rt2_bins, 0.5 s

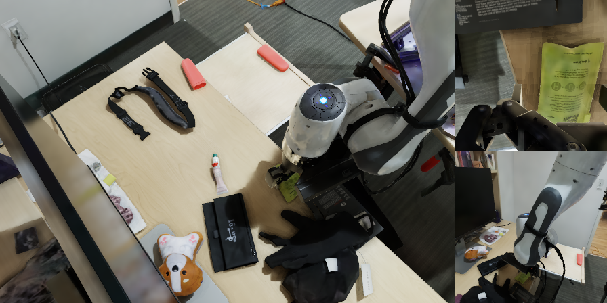R 517 27 16, -1 -2 -100, 100 1 -1, 81. Camera 808 257 832, -20 -40 -89, -89 46 0

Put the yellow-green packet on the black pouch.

0 128 128 128 128 128 128 17
